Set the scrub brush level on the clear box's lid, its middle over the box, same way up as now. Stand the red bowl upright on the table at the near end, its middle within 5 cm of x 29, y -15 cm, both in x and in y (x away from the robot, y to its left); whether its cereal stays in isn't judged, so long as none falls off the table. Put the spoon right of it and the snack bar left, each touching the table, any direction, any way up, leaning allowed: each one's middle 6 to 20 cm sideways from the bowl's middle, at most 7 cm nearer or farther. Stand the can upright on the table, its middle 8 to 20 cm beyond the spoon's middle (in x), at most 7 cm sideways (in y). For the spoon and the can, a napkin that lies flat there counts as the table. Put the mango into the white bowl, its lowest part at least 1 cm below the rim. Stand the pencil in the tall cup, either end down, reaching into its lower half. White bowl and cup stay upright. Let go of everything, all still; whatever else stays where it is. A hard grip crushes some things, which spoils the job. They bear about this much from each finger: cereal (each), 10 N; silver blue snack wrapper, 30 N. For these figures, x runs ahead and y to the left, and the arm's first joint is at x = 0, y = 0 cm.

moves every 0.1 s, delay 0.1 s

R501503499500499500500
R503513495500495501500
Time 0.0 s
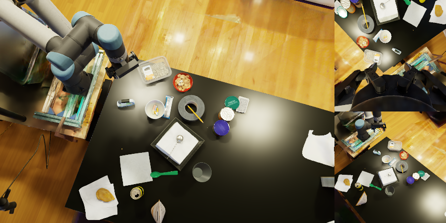C575 R444754358501600500418501442085

R506528490500489503500
R508545486500483505500
R508558484500478507500
R505569484501475507500
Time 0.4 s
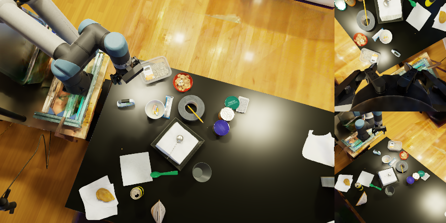C575 R447764354498600500427498431085

R500576485501472508500
R495580488502470509500
R489580492503468510500
R483578497504469509500
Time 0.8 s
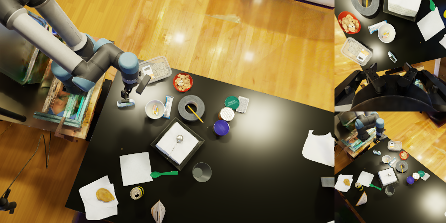C575 R447791349489599498456493410085

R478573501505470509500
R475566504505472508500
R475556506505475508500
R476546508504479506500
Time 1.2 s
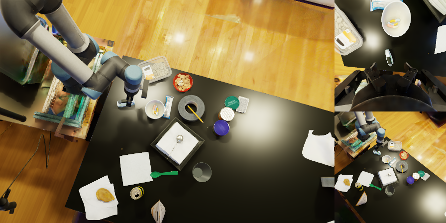C575 R440818349479598497496497400085

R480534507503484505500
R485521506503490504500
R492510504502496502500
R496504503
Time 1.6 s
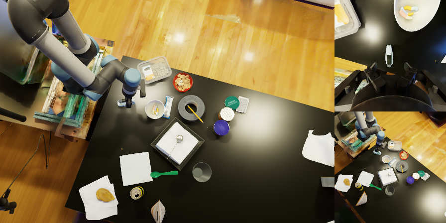C575 R435826350475597497510499401085

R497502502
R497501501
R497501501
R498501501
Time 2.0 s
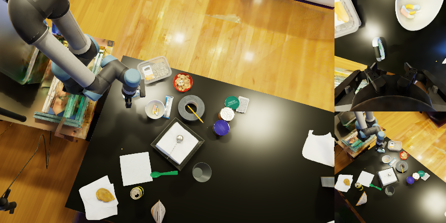C575 R435827351475597497511500401085

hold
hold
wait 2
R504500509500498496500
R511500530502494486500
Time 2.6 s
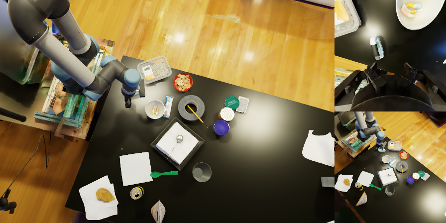C575 R434827351475597497511500401085

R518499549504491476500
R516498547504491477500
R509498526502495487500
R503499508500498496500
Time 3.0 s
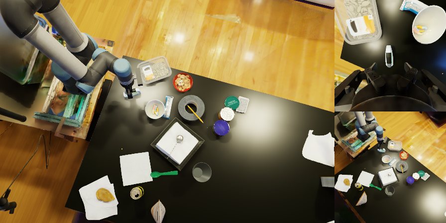C575 R439827365498600500520500402085

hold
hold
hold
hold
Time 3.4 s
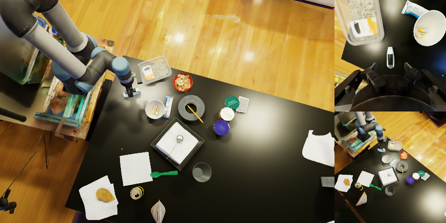C575 R440827366500600500521500402085

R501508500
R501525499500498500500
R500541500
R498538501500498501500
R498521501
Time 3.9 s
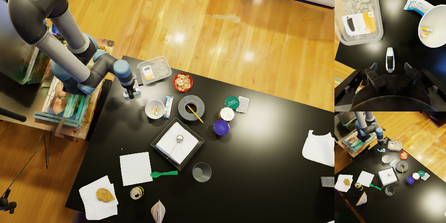C575 R440836366500600500523500403085

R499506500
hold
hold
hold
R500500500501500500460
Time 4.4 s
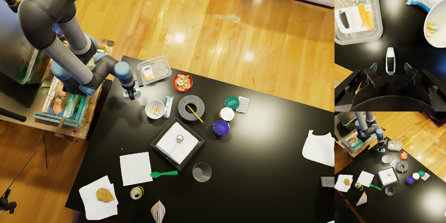C575 R440839366500600499523500403085

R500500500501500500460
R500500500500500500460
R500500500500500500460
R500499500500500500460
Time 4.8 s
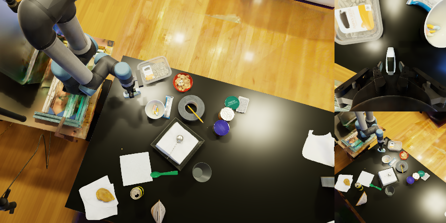C575 R439839366500600500523500403048

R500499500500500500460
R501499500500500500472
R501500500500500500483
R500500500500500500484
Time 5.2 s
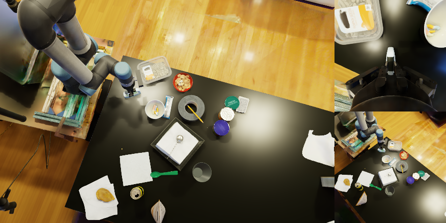C575 R439839366499600500523500403016

R500499500500500500484
R500493500
R500488500
R501483499
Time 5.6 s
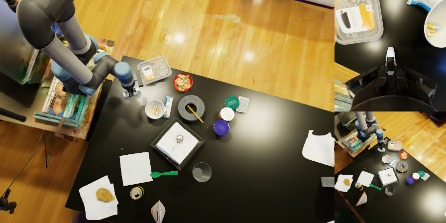C575 R439838366499600500523501403016

R501483499
R501482499
R501482499
R501488499
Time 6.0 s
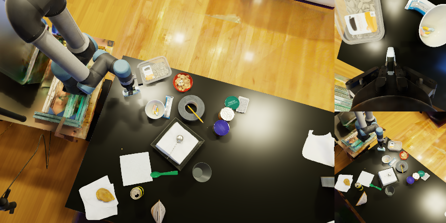C575 R439832366499600500523501403016

R501488499
R501487500
R501482499
R501482499
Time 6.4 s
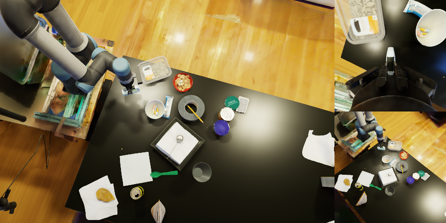C575 R439827366499600500523501403016

R501482499
R501482499
R501488499
R501494500
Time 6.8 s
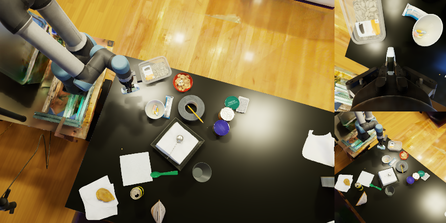C575 R439821366499600500523501403016

hold
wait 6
R508498504
R530493516
R556488536
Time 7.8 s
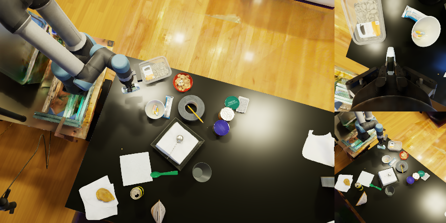C575 R441820367500600500523500403016

R575487560
R576491579
R564497584
R540501565
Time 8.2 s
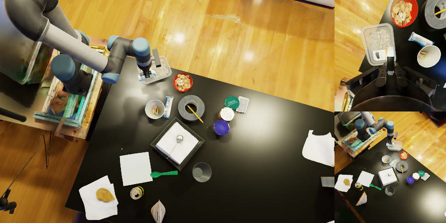C575 R466816388500600500523500403016

R517502533
R503502509
hold
hold
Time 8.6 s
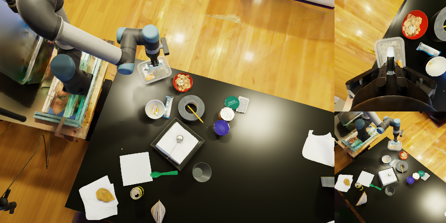C575 R474816400500600500523500403016

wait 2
R499508499
R498519498
R497524497
R497517498
R498506499
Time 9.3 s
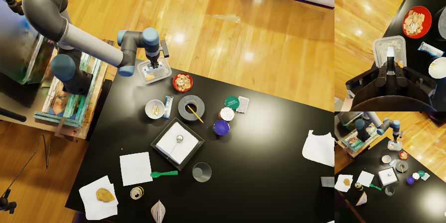C575 R473821400500600500523500403016

hold
hold
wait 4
R500500500500499500514
R500500500500499500511
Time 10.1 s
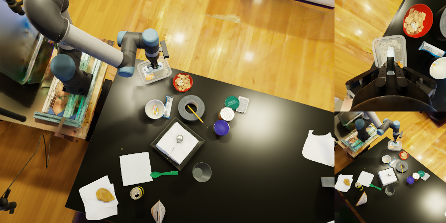C575 R473822400499600500523500403016

R500494500500500500511
R500488500
R500483500
R501482500
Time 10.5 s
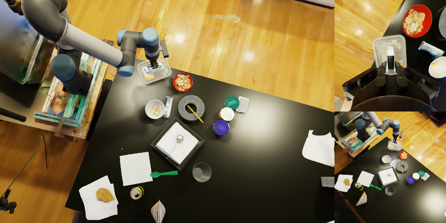C575 R472820400499600500523500403027

R502481499
R502482499
R502488500
R502494500
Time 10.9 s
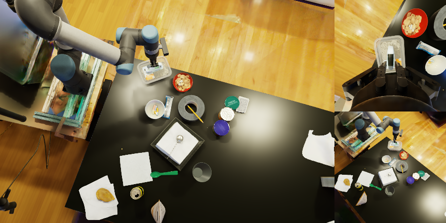C575 R472814399499600500523500403027

R502498500
R502498500
R502498500
R502498500
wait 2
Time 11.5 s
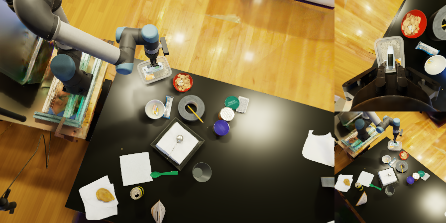C575 R473814399499600500523500403027

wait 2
R513500493502504500500
R544501470506515500500
R579503438512529500500
R597507408516538500500
R588511399517537500500
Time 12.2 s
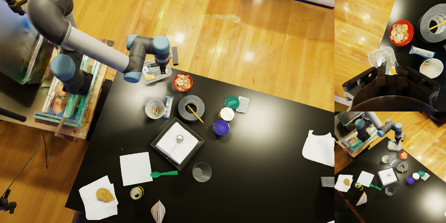C575 R491814386501600509501509400027

R559511419512527500500
R526507458506513500500
R505504489501504500500
R499503500
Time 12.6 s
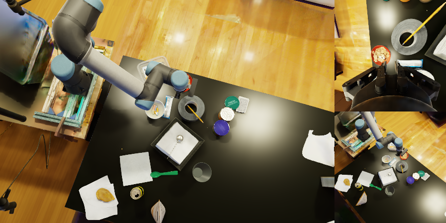C575 R510816361506597521473522406027

R499503500
R499503500
R499503500
R499502500
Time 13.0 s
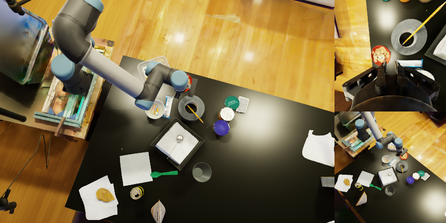C575 R510816361507597521472522407027

hold
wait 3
R502516503
R507551510
R508582519
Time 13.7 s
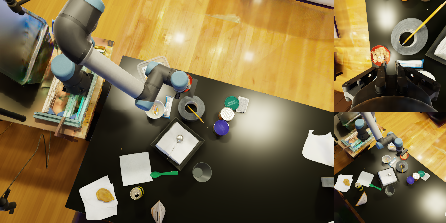C575 R511820362507597521472522407027

R504578519
R500542512
R499512504
hold
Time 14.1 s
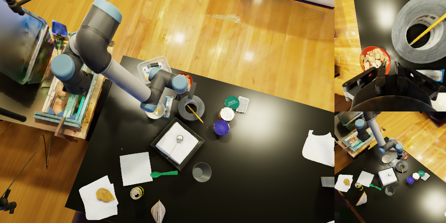C575 R512842367506598521472522407027

hold
hold
R501499501500500500473
R501499501500500500473
R501499500500500500474
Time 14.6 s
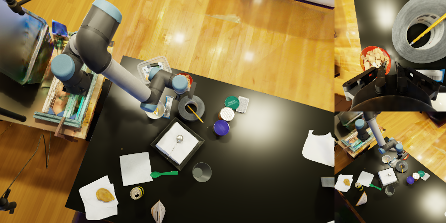C575 R512842367506598521472522407018

R500499500500499500490
hold
hold
R501493499
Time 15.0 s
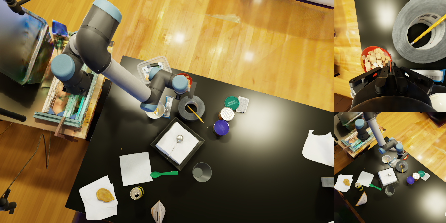C575 R512842367506597521473522406003

R501487499
R501482499
R501482500
R501481499
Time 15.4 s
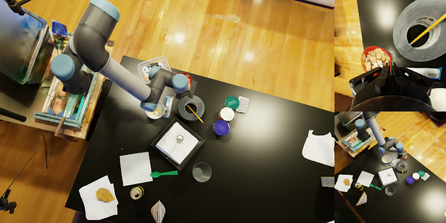C575 R512838367506597522472522406003

R501481499
R501481499
R501488499
R501493499
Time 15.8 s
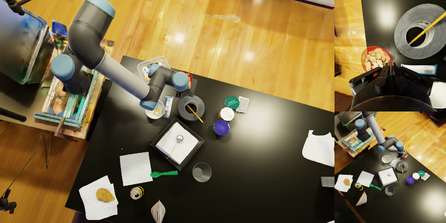C575 R512832367506597522472522406003

R501498499
R501498499
R501498499
R501498499
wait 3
R498497493
R489491476
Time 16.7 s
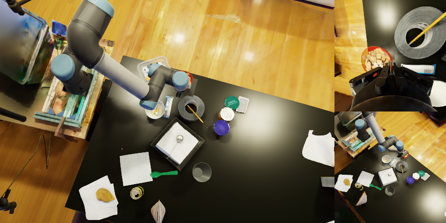C575 R512831367506598521473522406003

R475482451
R457475430499501500497
R440469415
R424466411498501501497
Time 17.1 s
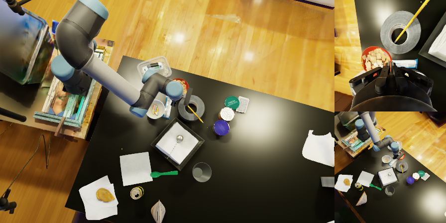C575 R502824349506598521472522406003

R410465413
R400467423
R394470436
R395474452
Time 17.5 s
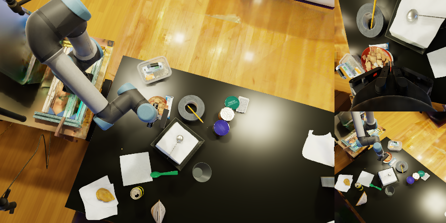C575 R470812318506598519472520406003

R401479468502499500497
R412485481
R428490491
R446494498501500500497
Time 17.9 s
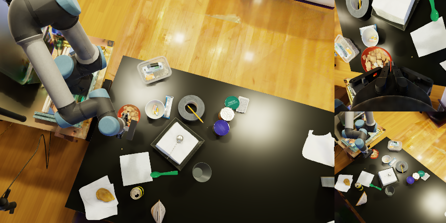C575 R436804307506598520472521406003

R467497501
R485500502
R496502502
R499502503
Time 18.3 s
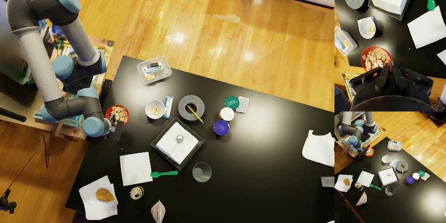C575 R425802306506598521473522406003

R499502502
hold
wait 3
R501506499
R502521496
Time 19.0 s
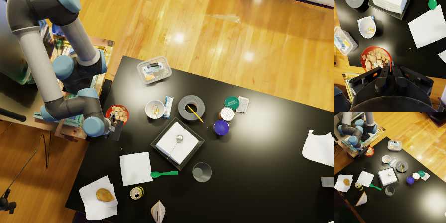C575 R425802306506598521473522406003

R503542494
R503560494
R503569498
R502570503
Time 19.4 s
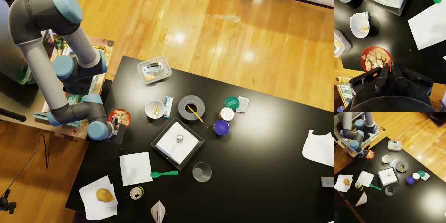C575 R425818304506598521473522406003

R501564508
R500551510
R500533509
R500515505
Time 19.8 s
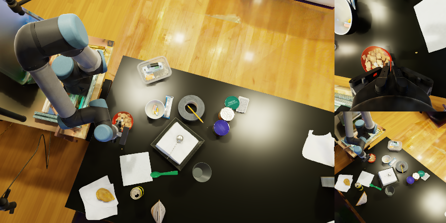C575 R425839306506598521473522406003

R500504502
hold
hold
hold
R501500500500500500540
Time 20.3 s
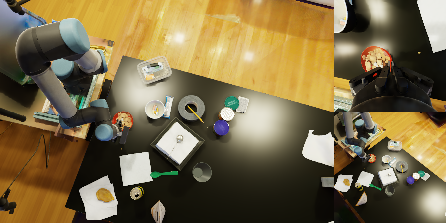C575 R425841307506598521473522406003

R501500500500500500540
R500494499500500500540
R500488497500500500540
R500485496500500500528
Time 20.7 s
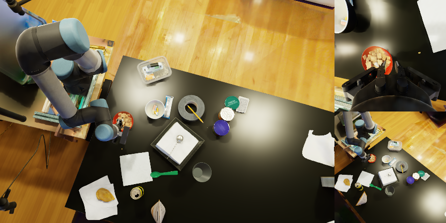C575 R425840307506597522473522406035

R500491497500500499515
R500496498
R500499498
R500499498
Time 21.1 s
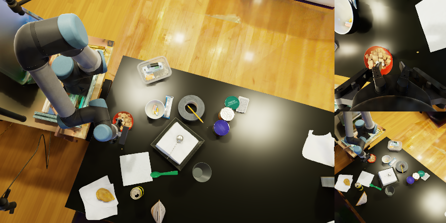C575 R425838307506597522473523407056

R500499498
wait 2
R503499499499498501500
R511498501498492501500
R524497504497483501500
R537496508495473501500
R550494514494465502500
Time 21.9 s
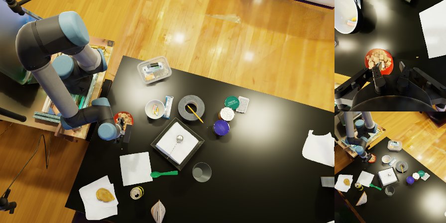C575 R430836307503598519485520403056

R560492521492458503500
R569491530492454503500
R574490539491451502500
R577489549491450502500
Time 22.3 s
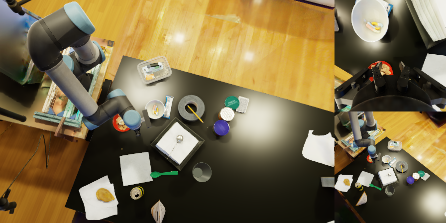C575 R452833315493599508535510407056

R576487558491450502500
R572487565491452502500
R565487569491455502500
R555488569492460501500
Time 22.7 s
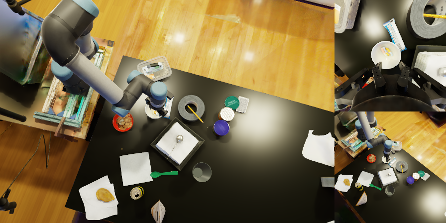C575 R479828335491599491582502443056

R543490562493467501500
R531493550495475501500
R518496533497485501500
R508499516499493501500
